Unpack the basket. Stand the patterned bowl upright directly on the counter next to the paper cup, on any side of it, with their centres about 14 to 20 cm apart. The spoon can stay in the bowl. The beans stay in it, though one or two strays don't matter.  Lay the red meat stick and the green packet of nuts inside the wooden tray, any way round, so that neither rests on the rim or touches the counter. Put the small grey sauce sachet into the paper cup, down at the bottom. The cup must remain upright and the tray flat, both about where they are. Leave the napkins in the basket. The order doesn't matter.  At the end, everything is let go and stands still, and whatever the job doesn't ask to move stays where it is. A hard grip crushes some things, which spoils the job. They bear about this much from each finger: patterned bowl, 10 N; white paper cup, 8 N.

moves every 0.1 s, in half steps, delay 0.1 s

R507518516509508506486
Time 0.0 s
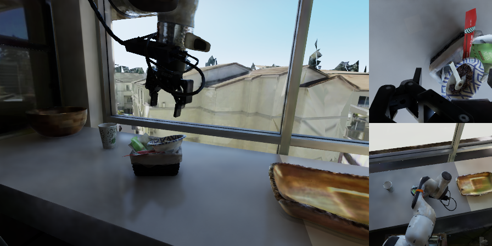C513 R484528377486597518423478559087e400433297

R515536532518518512486
R524556549527526518472
R532572557532530520481
R534574557532528520467
R533568551527526516474
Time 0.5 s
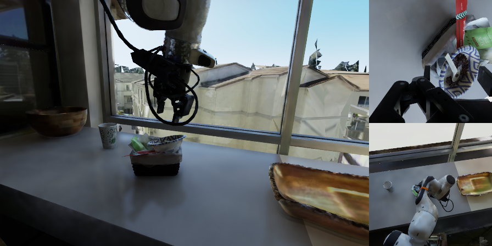C513 R487536385479591536435460565057e405433301

R531556544524522514483
R524536530515514507492
R521528525513512505484
R521520523511510505484
R521516523513510505486
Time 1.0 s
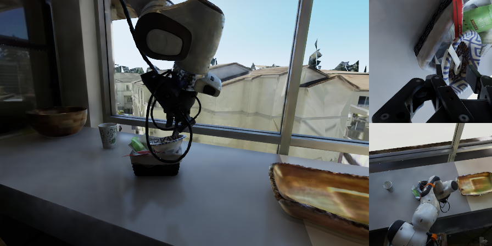C513 R489544390477585547446449566033e411433309

R522516521512510503500
R522514519510508502500
R523514518508508502500
R521512517508508502500
R523512518508508502500
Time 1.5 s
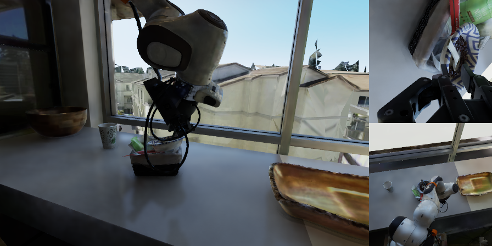C513 R490547393476581554452442566024e413433312

R520510513506504499500
R518506510
R517502508
R515498506
R515496506
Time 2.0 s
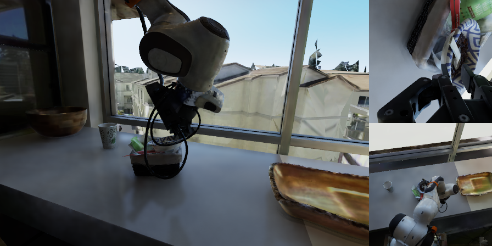C513 R491549395476579556454440565024e415434315

R512498503
R508500502
R504502501
hold
hold
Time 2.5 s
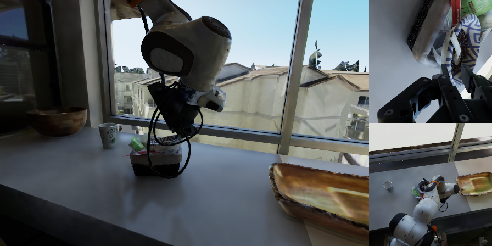C513 R493548395477579557453440565024e415434315

hold
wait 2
R496514509
R491528521
R488540526
R485548527
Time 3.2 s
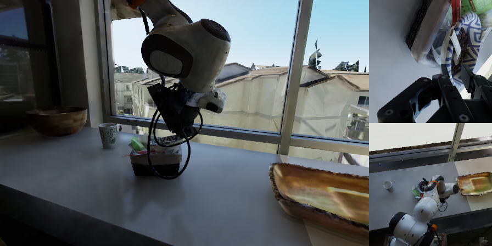C513 R492550398477579558454439565024e416434318

R485550527
R485548527
R487540522
R490530518
R493520513
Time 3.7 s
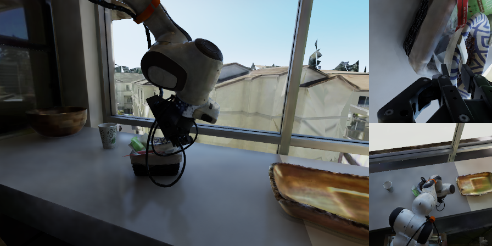C513 R490558402477579557454440565024e418435324

R495514511
R498508508
R498506508
R499504506
R497504505
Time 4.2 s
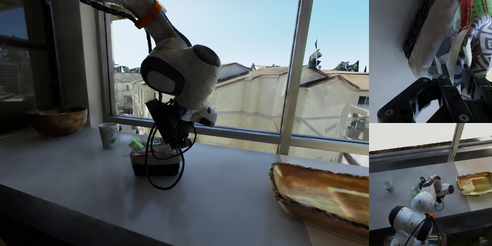C513 R490560403477579557454440565024e419436326

R497504505
R497502503
R497502503500500500492
R497502503500500500492
R499502504500500500494
R500502500
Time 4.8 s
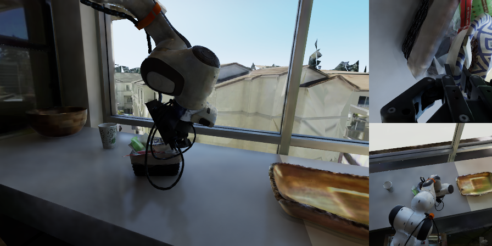C513 R489560404477579557453440565016e419436326

hold
hold
hold
hold
hold
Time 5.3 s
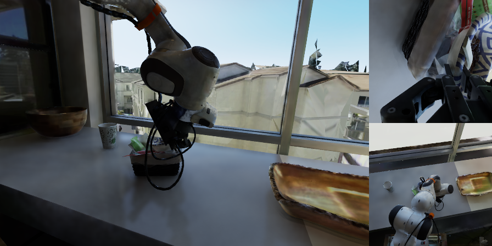C513 R489561404477579557453440565016e419436327

hold
R498498502500500502495
R498498502500500502495
R498498502500500502495
hold
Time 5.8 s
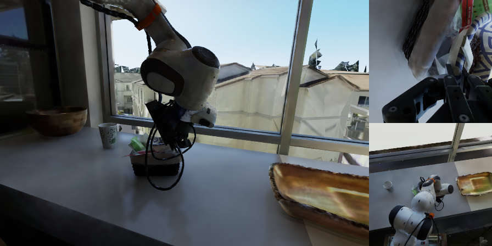C513 R490561404477579557453440565011e419436327

hold
hold
hold
hold
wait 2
R498492500
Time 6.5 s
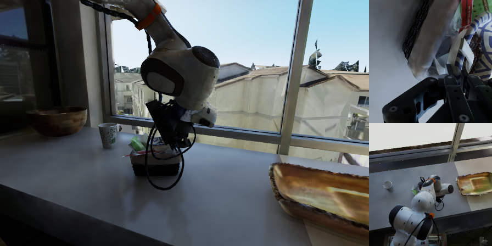C513 R490561404477579557454440565011e419436327

R498486500
R501478496
R504472493
R502464490503498503500
R503458488506498508500
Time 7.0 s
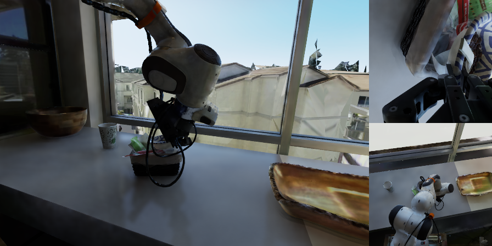C513 R490558405477579557454440566011e419436326

R499450487512500517500
R499444485517500522500
R496436489520500529500
R497430495523500532500
R500450502517502522500
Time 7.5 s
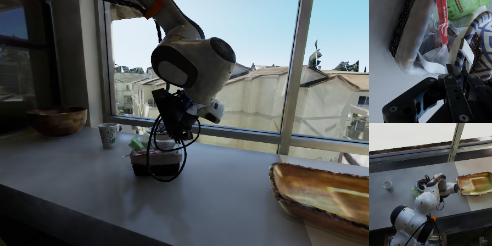C513 R489549403465569564464427558011e420436324

R503472503511502513500
R503494505505502505500
R501502506
R501502504
R503500505
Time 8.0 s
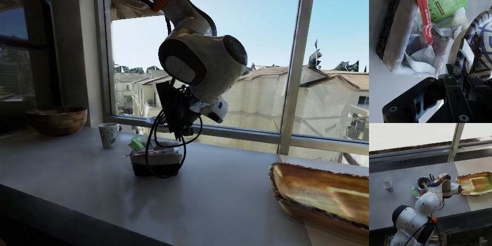C513 R490545403462564567468423556011e421436324

R501500504
hold
hold
hold
hold
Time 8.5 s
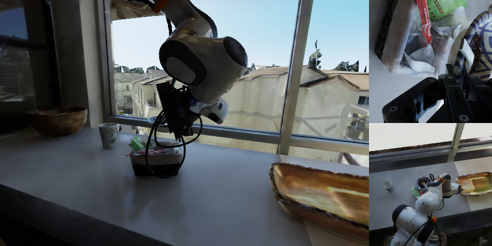C513 R490545404462564567469423555011e421436324

hold
R476498505500496500500
R450496511498492500500
R425496516498490500500
R402494516498488498500
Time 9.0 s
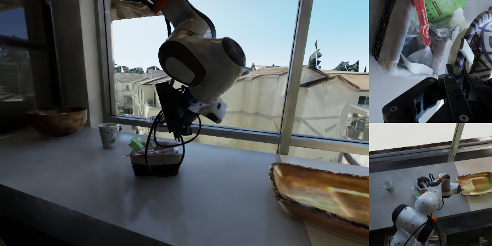C513 R486545406460563566468423554011e420436324

R393492512497490497500
R390490507497490495500
R390488506495492495500
R390488506495492493500
R392490504495492493500
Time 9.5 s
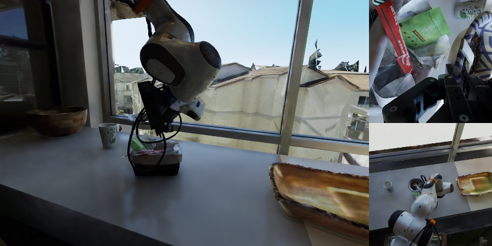C513 R468544411453563563464422551011e415434319

R392492504495492493500
R395498503494494492500
R395502503494494492500
R397506503494492492500
R399510503496492491500
